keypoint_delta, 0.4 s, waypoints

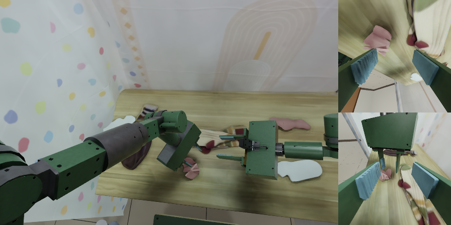R 97 631 179, -86 47 21, 23 0 97, 55. L 2 730 178, 35 93 -9, 59 -14 80, 63. Camera 817, -10 89 44, 99 12 0

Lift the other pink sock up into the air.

R500500500501500505499500496 L466537552515485398479475449
